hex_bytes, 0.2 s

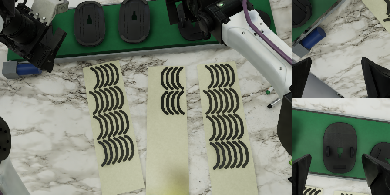R 48 727 546, -14 62 77, 98 -2 19, 87. L -335 722 418, 12 97 22, 81 3 -59, 86. Camera 852, -9 92 38, 100 9 0

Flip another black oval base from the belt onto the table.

7D680382A7F77F880300D7847A47DF7C87E0858000
